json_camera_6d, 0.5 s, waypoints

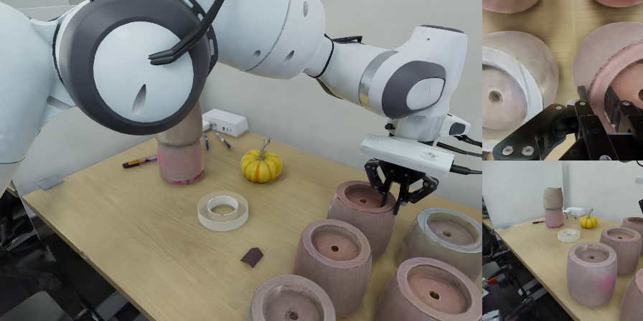R 312 94 653, 0 87 50, -79 -31 53, 21. Camera 556, 0 -85 -52
{"arm": {"position": [0.312, 0.094, 0.653], "rotation": [-0.614, 0.392, -0.685, -0.789, -0.305, 0.533], "gripper": 0.021}}

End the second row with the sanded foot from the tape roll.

{"arm": {"position": [0.314, 0.097, 0.661], "rotation": [-0.592, 0.423, -0.686, -0.806, -0.311, 0.503], "gripper": 0.000}}
